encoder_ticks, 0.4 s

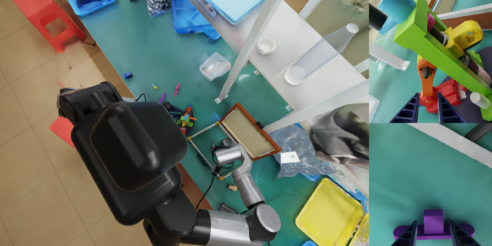R joints -63 -58 83 -108 -60 62 133, 307 -176 26, 0 0 -100, -50 86 0, 38. L joints 26 39 -29 -109 2 -15 124, 266 135 74, 77 -57 -30, -59 -44 -68, 22. Camera 118 -109 1044, 13 19 -97, 81 -58 0
1336,1392,2996,820,1361,2751,3560,38,2348,2497,1718,811,2066,1882,3456,22

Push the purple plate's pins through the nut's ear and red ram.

1342,1401,2998,832,1367,2745,3556,38,2348,2497,1718,811,2066,1882,3456,21
